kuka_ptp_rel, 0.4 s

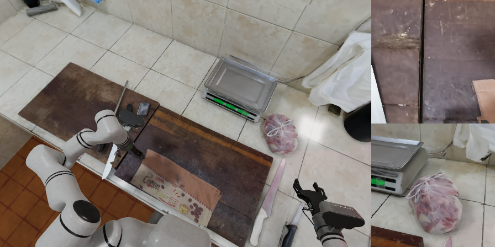R joints 8 112 -50 -114 -129 -85 152, 435 -318 175, 79 22 -57, 28 -96 2, 62. L joints -19 -73 91 111 112 110 -214, 246 338 82, 2 0 -100, 4 -100 0, 43. Camera 130 24 927, 38 20 -90, 47 -88 0

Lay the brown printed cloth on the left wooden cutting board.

L: PTP_REL {A1 0.26, A2 0.04, A3 2.39, A4 4.43, A5 -1.35, A6 -0.46, A7 -3.98}
